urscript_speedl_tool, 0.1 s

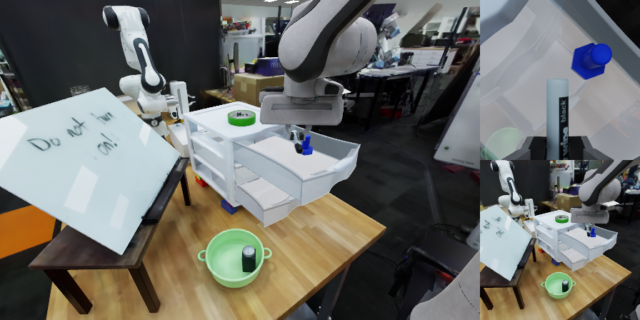R 146 222 513, 0 100 0, 99 0 -11, 16. Camera 536, -2 50 87, 100 3 0

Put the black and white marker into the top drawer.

speedl(in_tool([0.003, -0.002, 0.083, 0.00, 0.00, 0.00]), a=5)
rq_move(216)
